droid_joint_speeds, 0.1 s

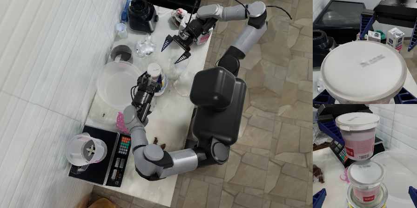R joints 83 -85 -64 -122 -8 -53 -23, 291 -258 375, 49 84 -21, 86 -50 0, 103. L joints 58 165 62 -104 53 -36 42, 343 -140 387, -8 -97 -21, -100 8 1, 66. Camera 215 270 1460, 7 -22 -97, -97 -26 -1

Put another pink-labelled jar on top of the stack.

[0.00, 0.00, 0.00, 0.00, 0.00, 0.00, 0.00, 0.00, 0.02, 0.08, 0.06, 0.03, 0.05, 0.07, 0.03, 0.76]
